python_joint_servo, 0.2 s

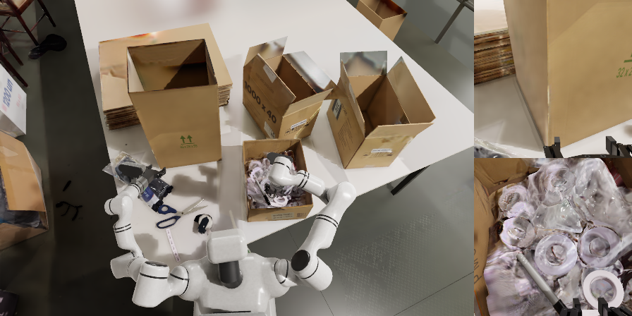R joints 65 67 -113 -97 -99 -105 262, 354 -204 161, 15 -6 -99, -33 -94 1, 26. L joints -23 -100 60 91 131 74 -156, 526 318 153, 78 -23 -59, -28 -96 0, 62. Camera -148 -7 1297, 52 -4 -85, -7 -100 0
right.servo_j([1.130, 1.177, -1.980, -1.697, -1.721, -1.838, 4.576])
right.gripper.move(0.026)
left.servo_j([-0.406, -1.752, 1.043, 1.596, 2.284, 1.293, -2.725])
left.gripper.move(0.062)

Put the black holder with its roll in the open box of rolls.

right.servo_j([1.243, 1.173, -1.959, -1.648, -1.668, -1.899, 4.606])
right.gripper.move(0.027)
